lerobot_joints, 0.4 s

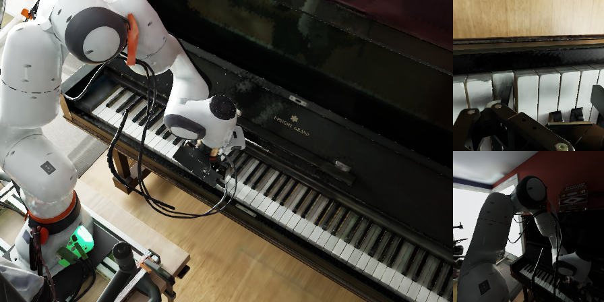R joints -5 23 -16 -143 46 154 -66, 383 -160 0, -1 21 -98, -3 98 21, 88. Camera -238 -695 1240, 47 34 -81, 59 -81 0
{"j1.pos": -5.1, "j2.pos": 23.4, "j3.pos": -16.4, "j4.pos": -142.7, "j5.pos": 46.4, "j6.pos": 154.0, "j7.pos": -66.4, "grip.pos": 100}

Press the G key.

{"j1.pos": -4.1, "j2.pos": 20.8, "j3.pos": -17.8, "j4.pos": -143.7, "j5.pos": 44.1, "j6.pos": 153.1, "j7.pos": -64.7, "grip.pos": 100}
